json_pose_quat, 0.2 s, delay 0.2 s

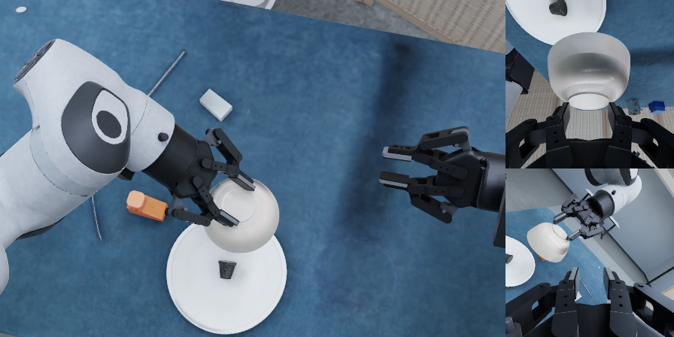R 524 -129 297, -6 98 -21, 67 20 72, 30. L 431 66 239, -10 -73 -68, 99 -12 -2, 46. Camera 233 -22 1090, 28 9 -96, 30 -95 0
{"right": {"position": [0.524, -0.129, 0.297], "rotation": [0.248, -0.260, -0.732, -0.579], "gripper": 0.030}, "left": {"position": [0.431, 0.066, 0.239], "rotation": [0.260, 0.684, 0.609, -0.306], "gripper": 0.046}}

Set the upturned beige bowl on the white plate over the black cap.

{"right": {"position": [0.526, -0.144, 0.299], "rotation": [0.208, -0.183, -0.828, -0.488]}, "left": {"position": [0.400, 0.067, 0.195], "rotation": [0.271, 0.659, 0.642, -0.284], "gripper": 0.006}}
